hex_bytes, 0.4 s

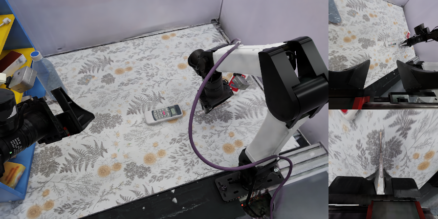R 150 670 471, 27 95 14, 40 2 -92, 12. L -216 470 303, 30 48 82, 87 -49 -3, 84. Camera 702, 0 82 57, 100 0 0

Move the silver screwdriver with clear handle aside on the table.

7DB80A8938027F07F2FFF800800800800800800000
